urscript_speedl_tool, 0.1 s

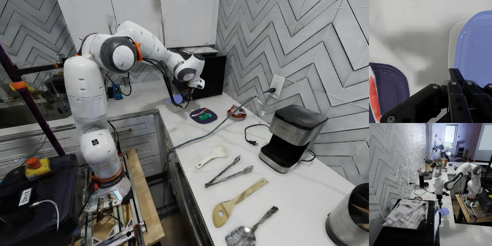R -13 481 956, -26 92 30, -56 -40 73, 3. Camera 573, -1 57 82, 100 2 0

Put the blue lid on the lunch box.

speedl(in_tool([-0.002, -0.003, 0.015, 0.01, 0.02, -0.03]), a=5)
rq_move(254)
